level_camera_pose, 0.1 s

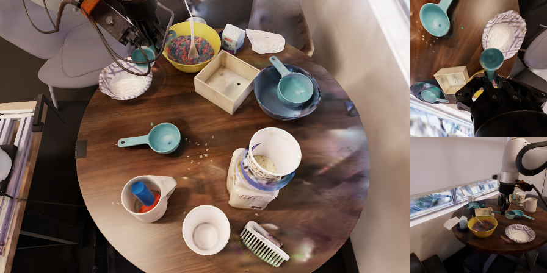R -119 486 506, 11 99 9, -71 1 71, 21. Camera 619, 1 89 46, 100 -1 0
R470622376511599509429501571021

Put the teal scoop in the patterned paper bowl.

R460623376509599505422504563000
